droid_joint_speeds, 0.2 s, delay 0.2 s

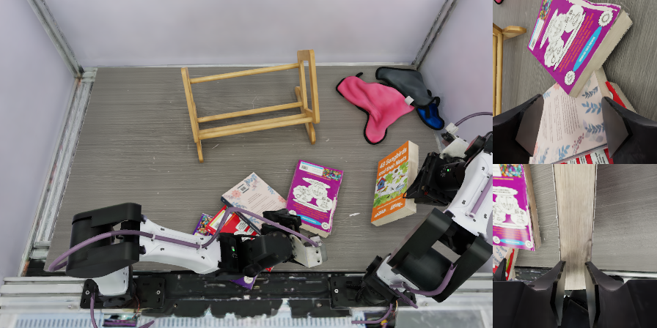R joints -42 77 66 -74 -26 -20, 191 -392 156, 35 27 -90, -28 -88 -38, 22. L joints -85 98 48 17 -32 31, 144 -101 89, 59 -65 -48, -73 -17 -66, 66. Camera -173 -11 966, 49 1 -87, -1 -100 -2

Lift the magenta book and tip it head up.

[0.04, 0.06, -0.15, 0.17, 0.08, -0.07, 1.00, -0.08, 0.48, 0.23, 0.13, -0.05, 0.57, 0.26]
